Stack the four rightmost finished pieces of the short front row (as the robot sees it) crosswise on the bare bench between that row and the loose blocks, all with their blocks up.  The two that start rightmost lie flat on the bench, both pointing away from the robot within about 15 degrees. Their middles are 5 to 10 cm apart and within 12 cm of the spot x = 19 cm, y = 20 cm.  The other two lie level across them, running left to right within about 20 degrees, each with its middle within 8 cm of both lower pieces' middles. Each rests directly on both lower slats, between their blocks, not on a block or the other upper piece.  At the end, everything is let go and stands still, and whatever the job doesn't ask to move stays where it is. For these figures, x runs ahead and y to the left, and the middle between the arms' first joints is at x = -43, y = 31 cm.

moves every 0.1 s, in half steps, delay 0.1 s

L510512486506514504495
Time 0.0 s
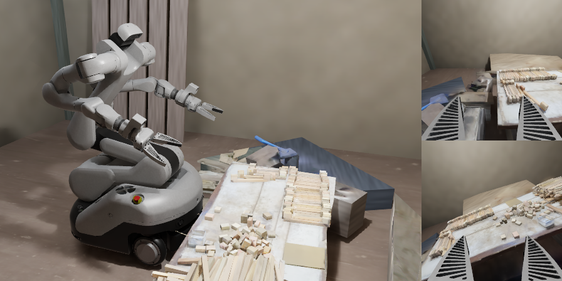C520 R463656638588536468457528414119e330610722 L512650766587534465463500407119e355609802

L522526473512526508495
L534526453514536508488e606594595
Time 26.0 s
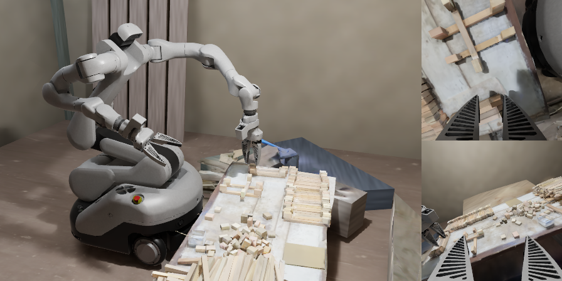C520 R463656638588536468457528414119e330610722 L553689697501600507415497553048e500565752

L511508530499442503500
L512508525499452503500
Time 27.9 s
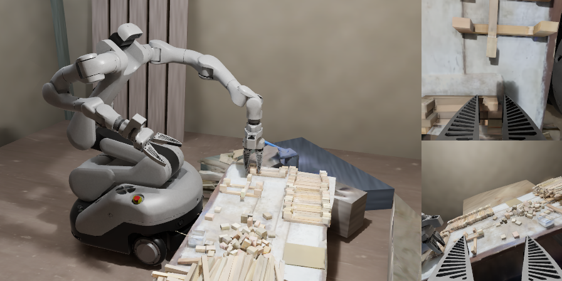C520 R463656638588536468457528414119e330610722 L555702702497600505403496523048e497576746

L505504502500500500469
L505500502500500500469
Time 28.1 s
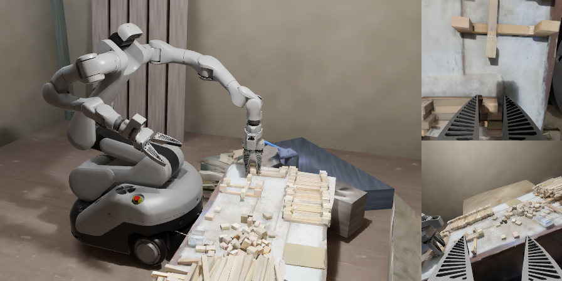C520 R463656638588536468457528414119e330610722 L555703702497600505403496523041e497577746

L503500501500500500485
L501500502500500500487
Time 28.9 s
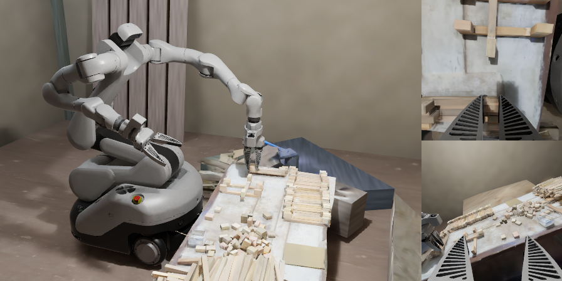C520 R463656638588536468457528414119e330610722 L555697703497600506403496523031e498572748

L502430495e502446510
L505470496e497474499
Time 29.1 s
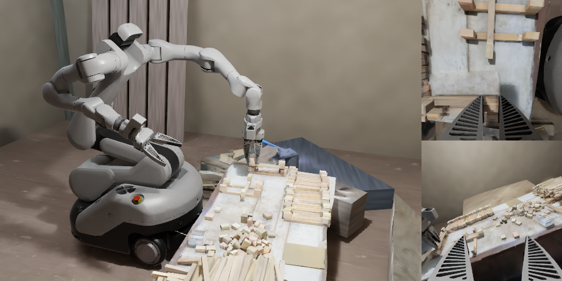C520 R463656638588536468457528414119e330610722 L554687702497600505403495523031e499566750

L506492498
L503496497
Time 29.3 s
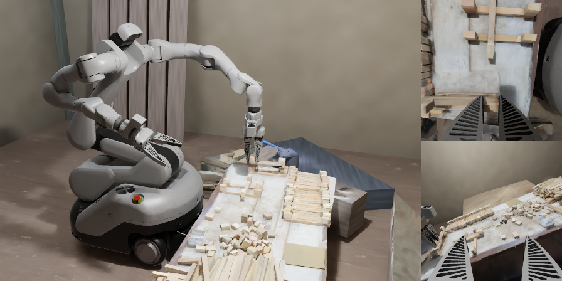C520 R463656638588536468457528414119e330610722 L554687702497600505403496523031e499565750

L502496499
L502496499
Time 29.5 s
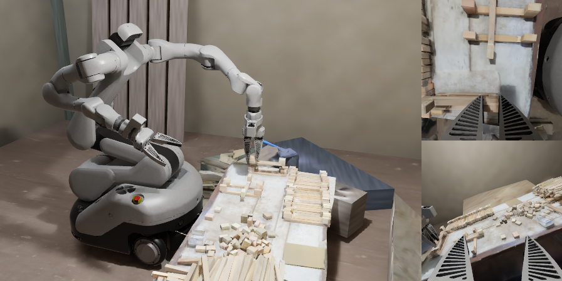C520 R463656638588536468457528414119e330610722 L555686702497600505403496523031e499564750

hold
hold
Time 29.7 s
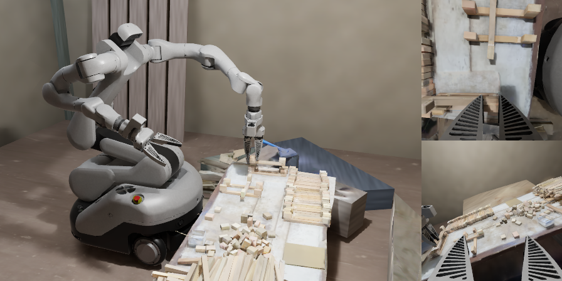C520 R463656638588536468457528414119e330610722 L555686702497600505403496523031e499564750

hold
L493498492500518500490
L485496484500536500490
L480492475500554500490
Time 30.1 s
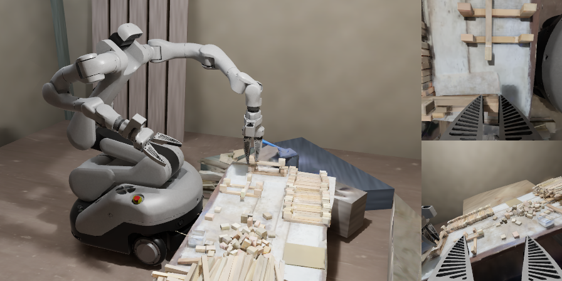C520 R463656638588536468457528414119e330610722 L553686700498600505405496531031e499563751

L475490473500562500490
L468492467500570500490
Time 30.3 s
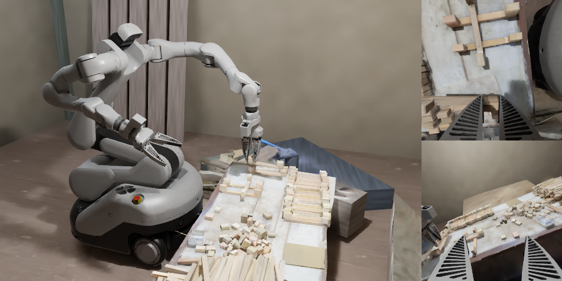C520 R463656638588536468457528414119e330610722 L550686696499600505416496554031e500561752

L468496465502576499490
L465498464502582499490
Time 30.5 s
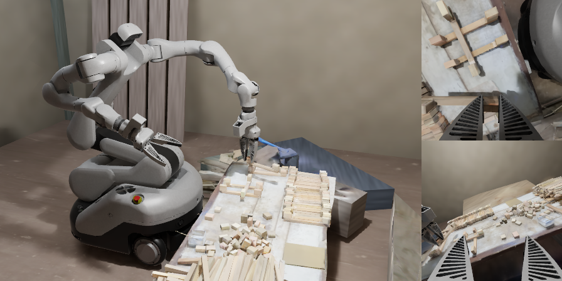C520 R463656638588536468457528414119e330610722 L548685693501600506428497569031e500560753

L462498463500584500490
L462498463501582502490
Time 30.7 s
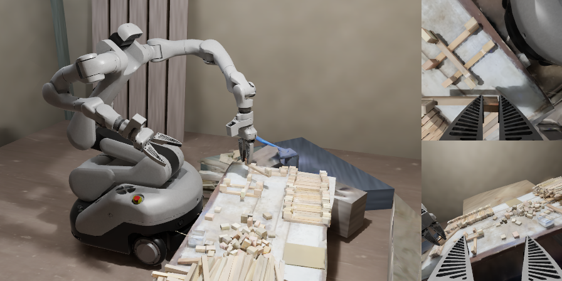C520 R463656638588536468457528414119e330610722 L543685689503600506451496587031e500559753

L464498462500580500490e489492476
L470506464500574500490e486498469
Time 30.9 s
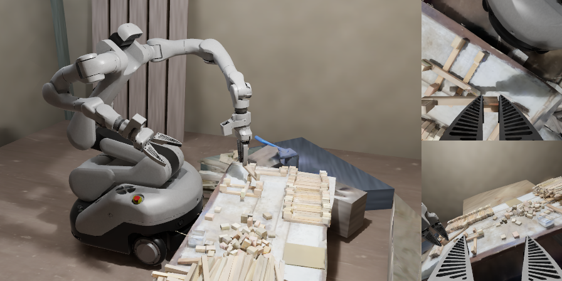C520 R463656638588536468457528414119e330610722 L538686685503600505478496598031e499558752

L474512465500570500490
L479532472502558499490
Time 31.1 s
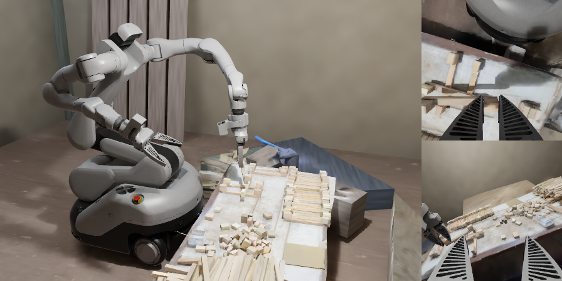C520 R463656638588536468457528414119e330610722 L534686681505600503510497599031e497558748

L477550479502546499490
L483558489500526500490
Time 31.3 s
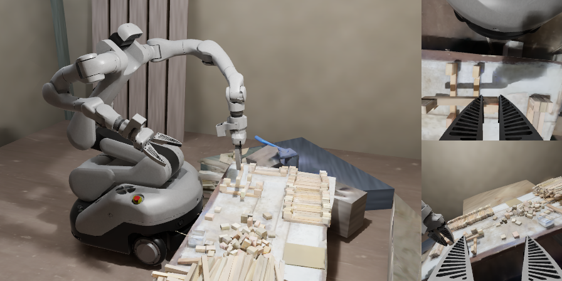C520 R463656638588536468457528414119e330610722 L532691678506600503527496596031e496561745

L491558499501508502490
L497544503
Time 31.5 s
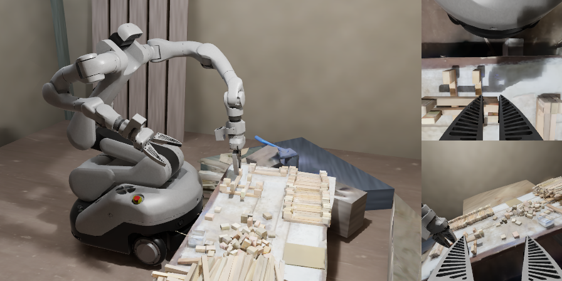C520 R463656638588536468457528414119e330610722 L531695678506600502530496595031e495564743

L499530503
L499516503500500500519
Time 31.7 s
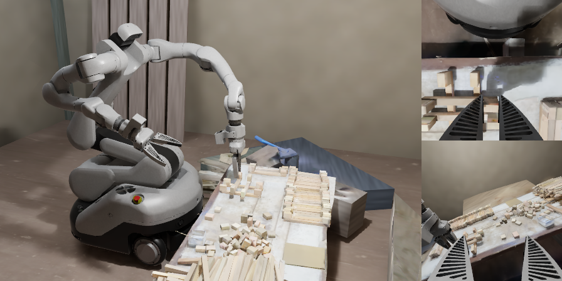C520 R463656638588536468457528414119e330610722 L531699678505600502530496595031e495567742

L501510502502500499519
L501506502502500499515
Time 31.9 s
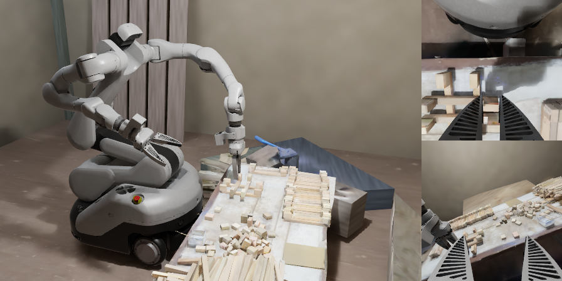C520 R463656638588536468457528414119e330610722 L531699678505600502530496595046e495568741

L501504504e504506505
L502502506e505504509
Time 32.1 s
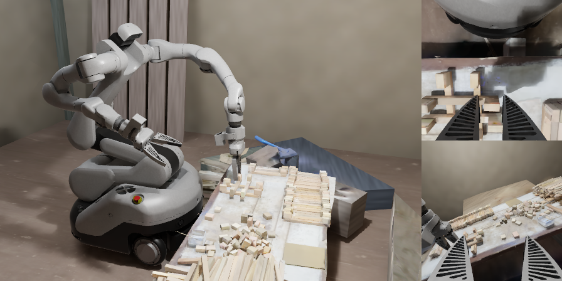C520 R463656638588536468457528414119e330610722 L531699678505600502530496595048e495568742

L500504506
hold
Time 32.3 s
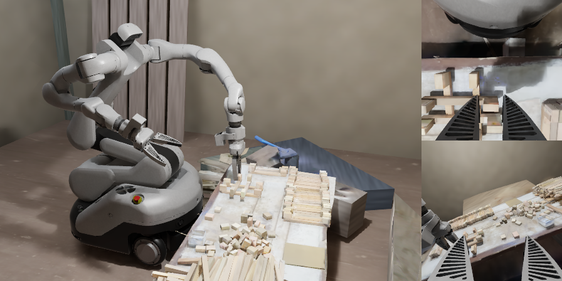C520 R463656638588536468457528414119e330610722 L531700678505600503530496595048e495569742

hold
hold
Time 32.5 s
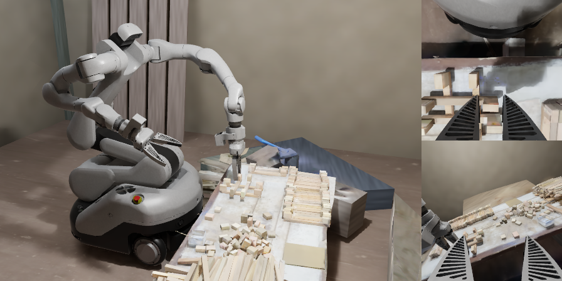C520 R463656638588536468457528414119e330610722 L531700678505600503530496595048e495569742

hold
hold
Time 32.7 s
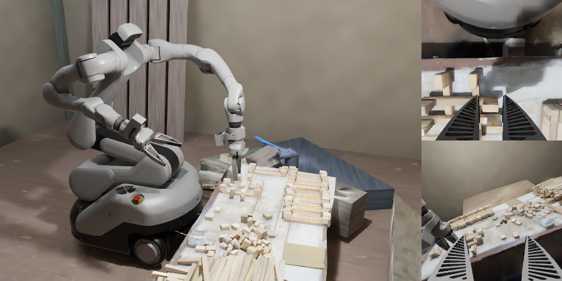C520 R463656638588536468457528414119e330610722 L531700678505600503530496595048e495569742

hold
L500476500
